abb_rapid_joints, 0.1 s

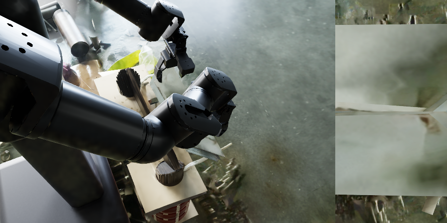R joints -49 -14 84 -54 8 41 57, 430 -129 51, -9 -1 -100, 100 -2 -9, 84. L joints -47 20 -79 -53 -14 30 -58, 435 173 42, -10 -1 -100, -99 3 10, 83. Camera 112 -522 974, 22 50 -84, 91 -41 0
T_ROB_R: MoveAbsJ [-49.3,-13.9,84.1,-54.4,7.7,41.0,57.3], vmax, fine, tool0;
T_ROB_R: g_MoveTo 84.1;
T_ROB_L: MoveAbsJ [-46.9,19.6,-79.0,-52.9,-13.5,30.4,-58.4], vmax, fine, tool0;
T_ROB_L: g_MoveTo 83.3;

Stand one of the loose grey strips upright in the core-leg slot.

T_ROB_R: MoveAbsJ [-50.8,-8.0,84.9,-40.9,6.4,34.2,61.2], vmax, fine, tool0;
T_ROB_R: g_MoveTo 77.9;
T_ROB_L: MoveAbsJ [-49.2,13.3,-79.9,-39.7,-12.2,23.9,-61.6], vmax, fine, tool0;
T_ROB_L: g_MoveTo 78.2;
